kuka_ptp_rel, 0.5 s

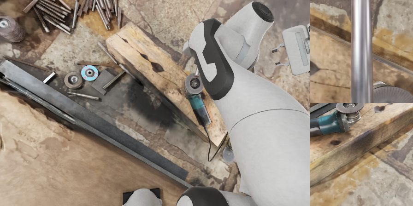R joints -37 61 70 -92 -25 125 -27, 650 -162 354, -11 57 -82, 98 19 0, 49. L joints -11 30 -11 -96 6 119 40, 614 203 319, -10 4 -99, -32 -95 0, 16. Camera 390 542 883, 10 -24 -96, -3 -97 24

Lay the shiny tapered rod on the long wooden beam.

R: PTP_REL {A1 -0.08, A2 0.07, A3 0.02, A4 0.20, A5 0.09, A6 0.09, A7 -0.11}
R: GRIP(49.4)
L: PTP_REL {A1 1.89, A2 -1.47, A3 3.68, A4 -3.22, A5 -4.45, A6 2.34, A7 -12.92}
L: GRIP(0.0)
